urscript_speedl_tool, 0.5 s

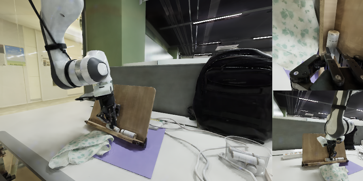R -110 239 515, 18 98 9, 56 -18 81, 19. Camera 303, 0 13 99, 100 -2 0

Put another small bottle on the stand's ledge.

speedl(in_tool([0.000, -0.001, 0.000, 0.00, 0.00, 0.01]), a=5)
rq_move(160)
